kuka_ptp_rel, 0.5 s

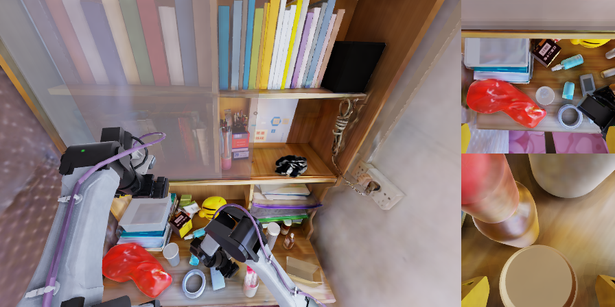R joints 53 139 66 -28 31 111, 253 -16 36, 32 -44 -84, -82 -58 0, 72. L joints 13 77 97 -82 5 12, 276 257 475, 47 2 -88, 0 -100 -2, 93. Camera -83 21 872, 82 -5 -57, -4 -100 3

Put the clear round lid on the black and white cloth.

R: PTP_REL {A1 0.03, A2 1.12, A3 0.06, A4 0.87, A5 0.05, A6 0.04}
R: GRIP(73.3)
